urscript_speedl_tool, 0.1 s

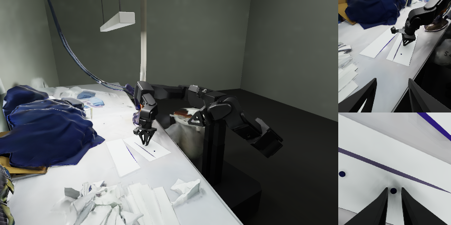R -135 565 1042, -9 99 -15, -87 0 49, 20. L 102 334 820, -74 51 44, 52 0 86, 50. Base. Camera 585, 0 34 94, 100 0 0

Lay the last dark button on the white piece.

speedl(in_tool([-0.020, 0.002, -0.002, 0.00, -0.13, 0.01]), a=5) # right
rq_move(199) # right
speedl(in_tool([0.000, 0.000, 0.000, 0.00, 0.00, 0.00]), a=5) # left
rq_move(127) # left
set_base([0.000, 0.000, 0.00])
